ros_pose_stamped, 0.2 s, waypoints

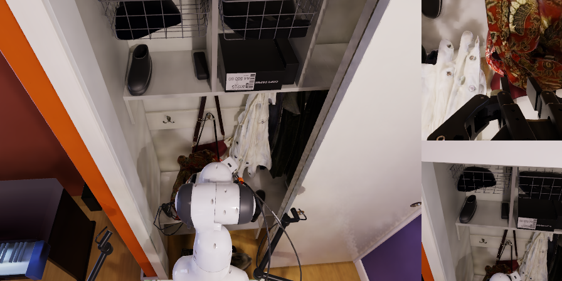R 540 -66 498, 51 -6 -86, 13 99 1, 27. Camera -241 8 1720, 64 -2 -77, -3 -100 0
pose: {position: {x: 0.5401, y: -0.0659, z: 0.4979}, orientation: {x: 0.063, y: 0.961, z: -0.012, w: 0.269}}
gripper: {position: 0.0271}

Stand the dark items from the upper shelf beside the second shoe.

pose: {position: {x: 0.5158, y: -0.0524, z: 0.5910}, orientation: {x: 0.049, y: 0.965, z: -0.011, w: 0.259}}
gripper: {position: 0.0267}
